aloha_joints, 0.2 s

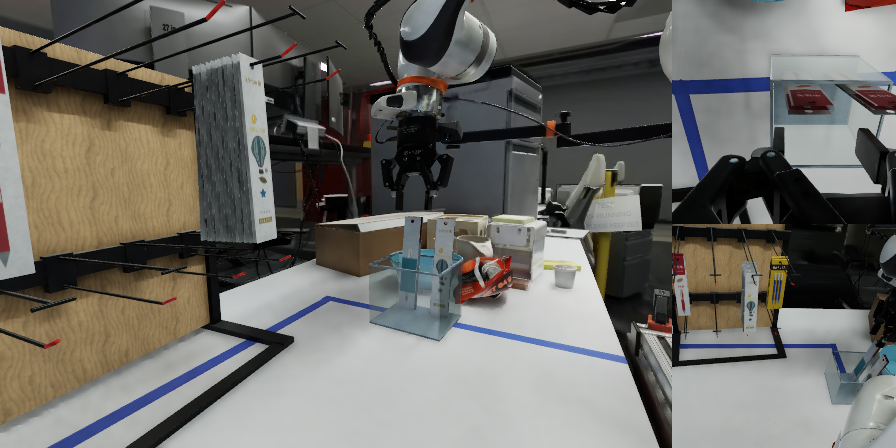R joints 59 -20 -90 -133 -16 128 -106, 423 -234 209, -1 15 -99, -100 5 2, 53. Camera 191 398 267, 54 -83 -13, -84 -54 -2
[1.030, -0.349, -1.563, -2.326, -0.274, 2.237, -1.858, 0.61]

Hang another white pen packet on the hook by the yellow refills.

[1.049, -0.356, -1.579, -2.323, -0.250, 2.248, -1.864, 0.61]
